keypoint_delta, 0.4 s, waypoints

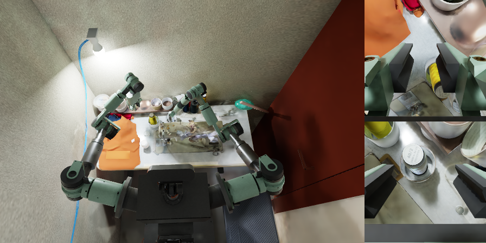R -59 1262 765, -30 92 24, 62 -1 79, 61. L -324 1229 777, -9 99 5, 55 1 83, 25. Camera 1428, -1 88 48, 100 1 0

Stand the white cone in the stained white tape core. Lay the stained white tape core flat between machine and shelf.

R528488506503500503498500495 L500500500503500504498500497
